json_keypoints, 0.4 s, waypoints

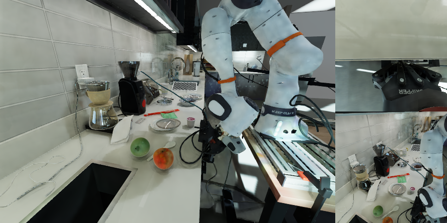R 324 157 -109, 42 -12 -90, -3 -99 12, 0. Camera 358 720 340, 22 -91 -35, -97 -23 0
{"arm": {"points": [274.0, 171.8, -1.4, 324.2, 167.2, -110.7, 323.6, 147.1, -108.3]}}

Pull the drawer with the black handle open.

{"arm": {"points": [272.5, 174.0, -1.4, 325.3, 168.1, -109.4, 324.3, 148.2, -107.0]}}
